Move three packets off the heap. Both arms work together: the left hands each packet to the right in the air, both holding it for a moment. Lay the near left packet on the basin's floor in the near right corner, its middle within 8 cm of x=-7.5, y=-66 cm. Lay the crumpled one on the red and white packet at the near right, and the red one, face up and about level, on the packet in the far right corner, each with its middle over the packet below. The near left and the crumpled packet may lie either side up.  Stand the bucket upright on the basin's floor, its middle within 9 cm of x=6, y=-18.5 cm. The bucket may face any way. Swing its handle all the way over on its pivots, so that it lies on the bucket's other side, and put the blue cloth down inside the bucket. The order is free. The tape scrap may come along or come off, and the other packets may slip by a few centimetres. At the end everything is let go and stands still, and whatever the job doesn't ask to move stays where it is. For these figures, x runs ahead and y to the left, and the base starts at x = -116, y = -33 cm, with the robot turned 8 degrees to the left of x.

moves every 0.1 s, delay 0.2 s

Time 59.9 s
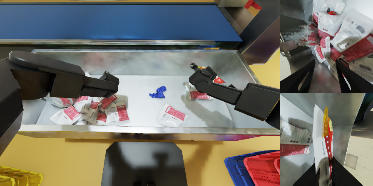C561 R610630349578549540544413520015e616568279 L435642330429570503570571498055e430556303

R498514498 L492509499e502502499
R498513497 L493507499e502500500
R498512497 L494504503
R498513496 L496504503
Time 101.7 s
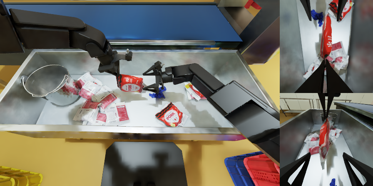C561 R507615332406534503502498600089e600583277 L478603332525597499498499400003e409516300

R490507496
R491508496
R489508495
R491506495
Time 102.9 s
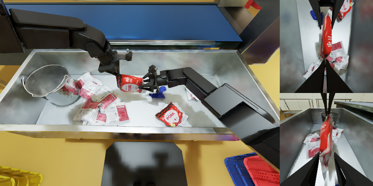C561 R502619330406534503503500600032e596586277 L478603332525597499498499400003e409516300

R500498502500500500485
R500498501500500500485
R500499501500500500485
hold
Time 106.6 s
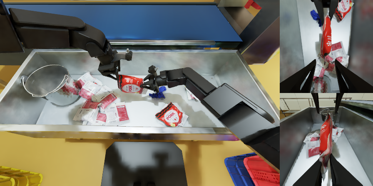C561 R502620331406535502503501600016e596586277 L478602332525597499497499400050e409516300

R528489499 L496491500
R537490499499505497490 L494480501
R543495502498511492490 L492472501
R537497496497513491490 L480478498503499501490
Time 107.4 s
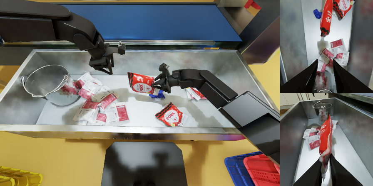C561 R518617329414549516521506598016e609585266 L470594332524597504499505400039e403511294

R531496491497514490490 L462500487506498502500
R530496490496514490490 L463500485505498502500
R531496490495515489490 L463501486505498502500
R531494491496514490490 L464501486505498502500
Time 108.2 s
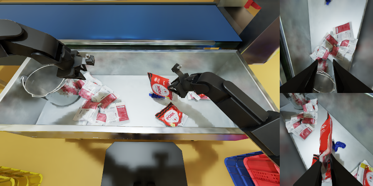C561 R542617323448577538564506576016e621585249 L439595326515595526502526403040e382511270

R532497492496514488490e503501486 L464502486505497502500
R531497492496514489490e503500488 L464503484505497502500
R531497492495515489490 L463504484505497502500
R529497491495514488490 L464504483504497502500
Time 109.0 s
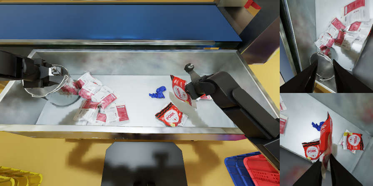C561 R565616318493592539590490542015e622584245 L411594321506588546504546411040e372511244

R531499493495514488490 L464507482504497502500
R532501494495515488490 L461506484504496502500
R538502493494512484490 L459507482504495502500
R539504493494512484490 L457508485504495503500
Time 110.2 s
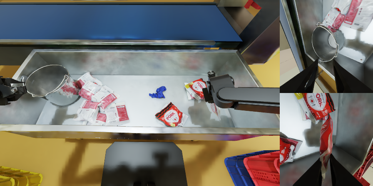C561 R600623308550586504586450494015e628546279 L378599312497576565505565425040e370511225

R535514496495515487490 L496523499
R528518498496511490490 L497524498497500501500
R520519500498508492490 L496521497497499501500
R513519497498506495490e489509506 L496517496497499500500
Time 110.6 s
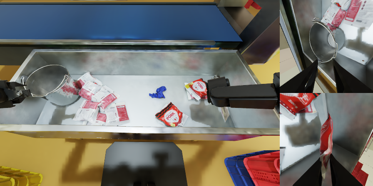C561 R611628305562578487576437483015e623545285 L375606313496575566505566425040e370512230

R506518497499504498490e490508506 L496514496
R505511502 L495511496
R505510501 L496511495
R504511497499502498490 L497510495
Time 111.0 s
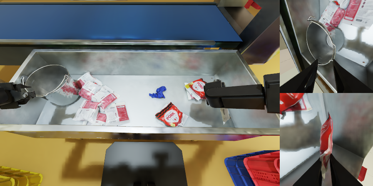C561 R614635305564575483572433481015e620549287 L375610314496575566505566425040e370513235

R503511498 L497509495
R502510499 L497508496
R503509499e494502503 L497508496
R504509498e494501504 L497509495
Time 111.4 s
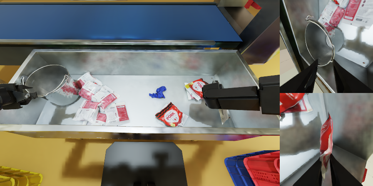C561 R615638305566574484571432481015e619551287 L375612315496576565505566425040e371514237

R503503502 L498508494
R505500503 L497506494
R505499501 L497505494
R505499501 L497505495
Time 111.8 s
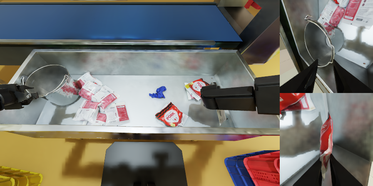C561 R614641305565574483572433481015e617553288 L375613315496576565505566425040e371514238

R504499501 L497504495
R504499501 L497504495e499503497
R503499500 L498503496
R502499500 L498500498
L497495502
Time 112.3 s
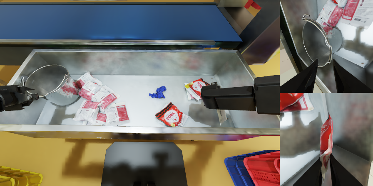C561 R615641305565574483571432480015e617553288 L375616312496578563505563423040e371515238

L498495502
L499498501
L499498501
L499501498
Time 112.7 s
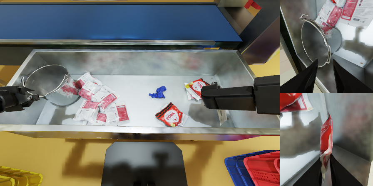C561 R615641305565574482571432480015e617553288 L375615313496577564505564423040e371515238

L500501498
hold
hold
hold
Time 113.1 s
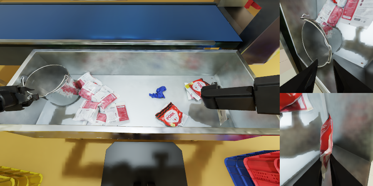C561 R615641305565574482571432480015e617553288 L375615314496577564506564423040e371515238

hold
R500509500 L498503502
R500519500499501501490 L496508505
R499527497 L494512506
R499527496 L497513507499500501500
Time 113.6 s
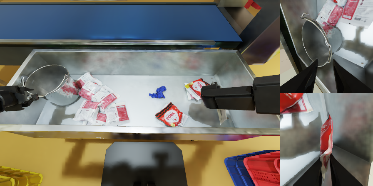C561 R616644306566573483571432480015e616554288 L373615314495576564505565424040e371516239

R500521498 L497514505
R501519497 L496513504
R499521491 L497512504
R497523487497500502490 L499511505
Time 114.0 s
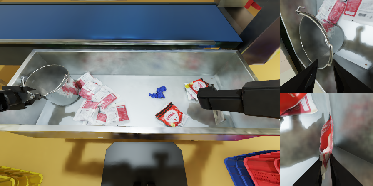C561 R616650308566573483570432478016e614560287 L372619317494576565505565424040e372518243

R497519485496499502490 L500510504
R498516483495499501490 L500509504
R497514483495499501533 L500509504
R496514483496499502533 L500509504e501508505
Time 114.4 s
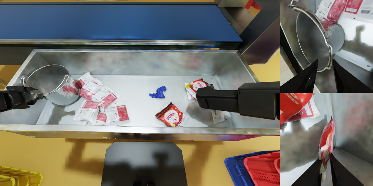C561 R616652310566574484570433476018e613562286 L371622319494576564505565424040e372520247

R497511483496500501527 L502508503e501507503
R499503493498500501508 L502503504
R489497501 L502497505
R479494505 L503492506
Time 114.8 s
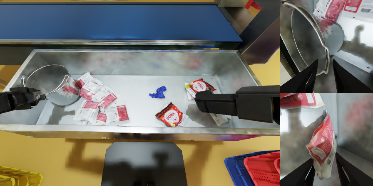C561 R615656305565574481571432480048e612564285 L370626319494577563506563423040e373522248

R473489510502498503500 L502487506
R471486511503497505500 L503482509
R480479506505497510500 L502480509
R487474505506496513500 L503481508
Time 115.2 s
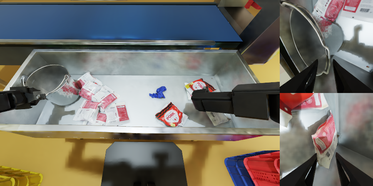C561 R609654307564575481572434479049e611563287 L370625319494578562505562422040e373522248

R492469502507497516500 L503480510
R497466504509498516500 L503478513
R483469508508497516521e530488477 L503475514502500499480
R474474509506497515521 L504473515502500499480
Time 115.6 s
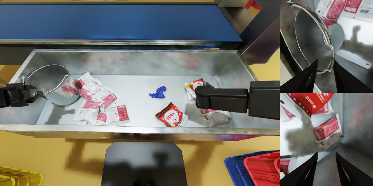C561 R603646309551585491583448478049e618558284 L370621320494579561505561421040e372519246

R468485510505498511513 L506471516502500499484
R468489511504499508500 L507473514500501499500
R469492513503499507500 L507476511499501498500
R461492516503497508500 L506476514498501498500
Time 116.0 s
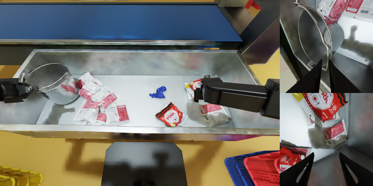C561 R594637314536593500591464477069e624556280 L369615321493582557506558418016e372517244

R460491517504498507500 L505476516497501499500
R461490519504498507500 L503474519497501499500
R460490520504498508500 L504476524496501499500
R463490520504499507500 L503478528495501499500
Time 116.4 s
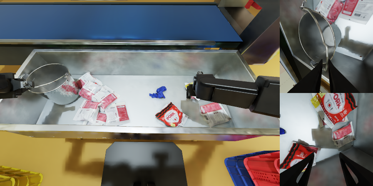C561 R580635319528596504594474478069e618558284 L369609321494588548507548413015e372515243

R464490520504499506500 L505478530494501498500
R465490520504499506500e482510508 L501481527493500499500
R465490520504499507500e482510507 L498483526493499499500
R466493518503500507500 L498484525492499499500
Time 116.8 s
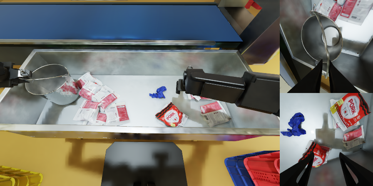C561 R565632326519598509596483479069e611561288 L370604328496593536507536407015e374514251

R466497514502500506500 L497485526493500500500
R465496518503499506500 L497487528493500500500
R468496516502499506500 L497490524493499500500
R474503515502500505500 L495491525493499501500
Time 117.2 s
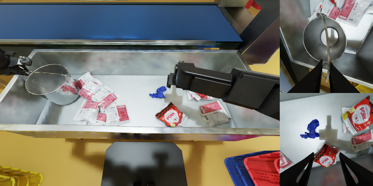C561 R552630333510598514598492481069e604564291 L370600336499597523507523403015e379513263

R476509516502501504500 L494490527492499501500
R485520510500501503500 L495491521496499502486
R493525505e488521491 L497492513500499502486
R503523502e494518490 L496495500
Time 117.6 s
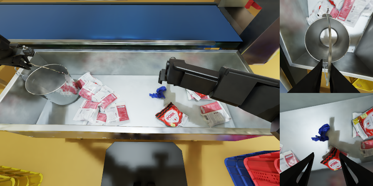C561 R543631339505598518598498482069e598567293 L370599343499599513507513401010e386512275

R503519502499503500500 L496495501
R499513503 L496495501
R499511502 L497495501
R500511500 L497495501
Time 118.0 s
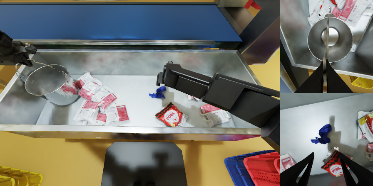C561 R542639341505598518598498482069e594573290 L370598344498599512507513401004e388512279

R500510499 L498495501
R499509499 L498495501
R499509500 L499496501
R499509500 L500496502
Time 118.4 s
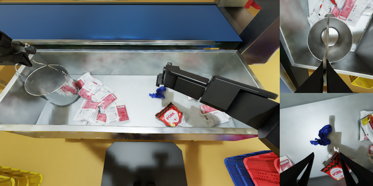C561 R542642341505598517598498481069e593575290 L369598344498599512507512401004e388512279

R500506499 L501496503
R499503498 L502497503
L502497503
L502498502
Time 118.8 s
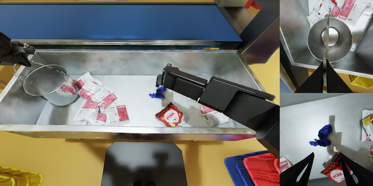C561 R542644341505598517598498481069e592576289 L369598344498599512507512401004e388512278

L502498502
L502499502
L502499502
L502499501
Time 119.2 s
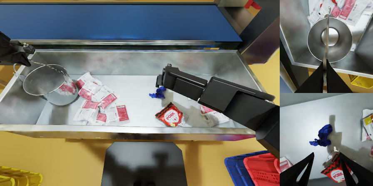C561 R542645341505598517598498481069e592576289 L369598344498599512507513401004e388512278

hold
hold
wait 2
R498513506500502500500 L501492500
R497527511500504500500 L500484500
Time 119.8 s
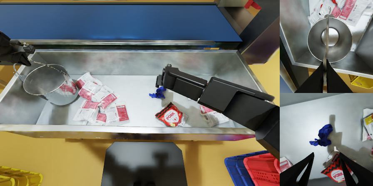C561 R542645341505598517598499481069e591577289 L369598344498599513507513401004e388511278

R497537511499506500500 L499475501
R500538510499507499500 L498473499
R505534510499507498500 L497470497
R505530508498505499500 L497469497
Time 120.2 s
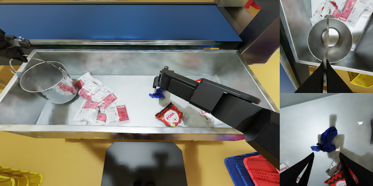C561 R539655346504598519597501478069e585580288 L370591345499599513508513401004e387508277

R506525505498503499500 L505472498500498501498
R508523503499502498500 L513476499500496501498
R507520502 L526486499500494500498e497493493
R506519501 L534491501501492500498e498494495
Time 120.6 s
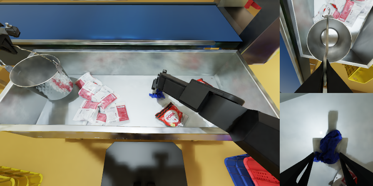C561 R539667349505598518596500474069e575583289 L371578344497599512512512401003e386503274

R505513500 L523496499499496502498
R504506500 L521501497498496502498
R503500501 L527503497498492502498
R501498501 L529502498499494501498
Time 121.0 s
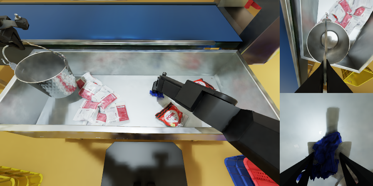C561 R540672349506598517596499473069e572583289 L383575345497599513521514403003e386501273

R501498501500500500460 L533501497499495501498
R500498502500500500460 L534502497499493502498
R501498502500500500460 L533502497499495501498
R501498502500500500460 L536502496499495500498e500504502
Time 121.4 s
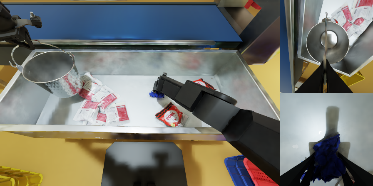C561 R540672349506598517596499473059e571583289 L394575346494599513535514408003e386500272

R501499501500501500460 L539501498499493500498e501506504
R501499501500501500460 L539503498499495499498
L542505497498497499498
L542504498498495501498
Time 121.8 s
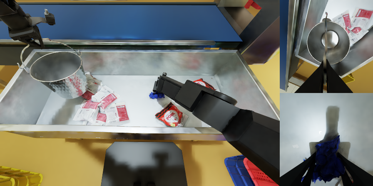C561 R540672349506598517596499473057e571583289 L405575346492599513547515413003e386500273

L539505497499495500498
L542505496498496500498
L542505496498494499498
L539504497499496500498
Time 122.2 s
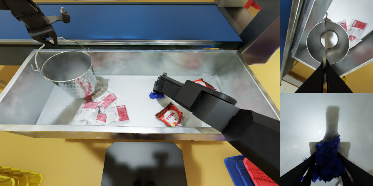C561 R540672349506598517596499472057e571583289 L418575346490599512557515420003e389500276

R498494507 L541504497499496500498
R495488513 L542504497498494500498
R494486516 L538505497498496499498
R492479515 L539505497499496500498
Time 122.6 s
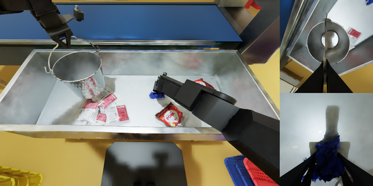C561 R541672350506599516596499472057e571582290 L431574347489599511568515428003e393499282

R494475510 L538505497499493500498e523493521
R496477509 L534505495498496500498e522492519
R494468509503497501490 L534503497499497502498
R504463505502498499490 L533500500500493501498
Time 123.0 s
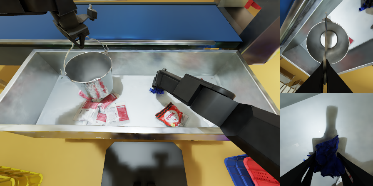C561 R537665354505599514595500470057e570579293 L445576346489599508576513436003e400498289

R507465506503497499490 L531500499500495500498
R506463506504495499490e523494500 L537502498500495499498
R507462502502494499490e525493499 L539505497499492499498e531496520
R505470500502496501490 L533507496498496500498e529496518
